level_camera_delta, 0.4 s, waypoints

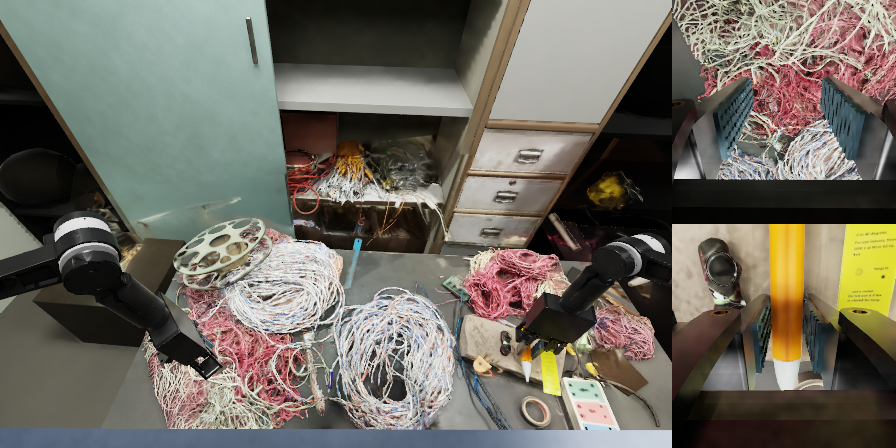R 472 776 339, 0 100 0, 93 0 -37, 20. L -250 658 273, 13 99 12, -64 -1 77, 49. Base. Camera 836, 0 71 71, 100 0 0

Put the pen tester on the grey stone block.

R499502501501500500515 L500500500500500500502 B500500500
